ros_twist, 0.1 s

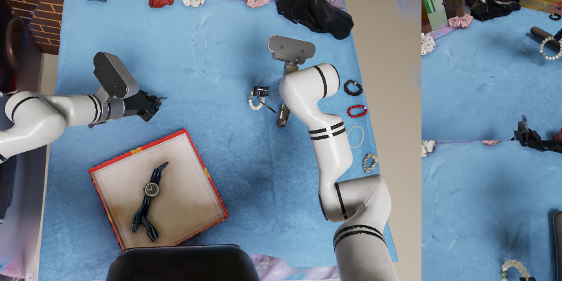R 477 -259 93, 35 -6 -94, -16 -99 0, 6. L 447 35 105, 38 -57 -73, -83 -56 1, 16. Camera 142 1 851, 26 -14 -96, -4 -99 13

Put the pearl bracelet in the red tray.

right_twist: {linear: {x: -0.015, y: 0.006, z: 0.011}, angular: {x: 0.00, y: -0.01, z: 0.02}}
right_gripper: {position: 0.000}
left_twist: {linear: {x: 0.000, y: 0.000, z: 0.000}, angular: {x: 0.00, y: 0.00, z: 0.00}}
left_gripper: {position: 0.000}
